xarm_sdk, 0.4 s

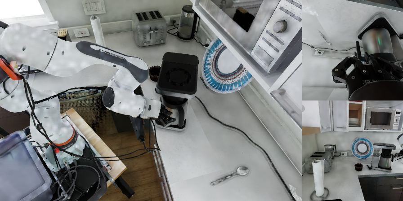R 410 -364 198, 64 -35 -68, 43 90 -6, 35. Camera 39 -602 873, 43 44 -79, 71 -70 0
arm.set_servo_cartesian([410.4, -364.4, 198.0, -175.3, 46.7, 158.1])
arm.set_gripper_position(340)

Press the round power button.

arm.set_servo_cartesian([382.0, -361.2, 174.4, -176.5, 46.9, 168.4])
arm.set_gripper_position(248)
